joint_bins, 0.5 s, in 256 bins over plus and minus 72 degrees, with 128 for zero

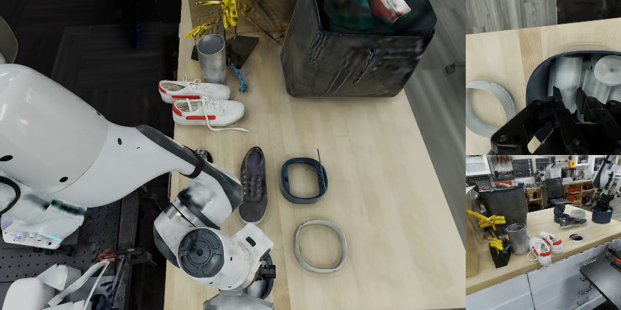R joints -13 21 -5 -136 31 171 -133, 529 -195 63, 28 -3 -96, -95 10 -28, 25. Camera 481 -261 845, 2 46 -89, 100 -6 -1

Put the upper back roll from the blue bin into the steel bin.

136 110 117 124 107 114 146 1
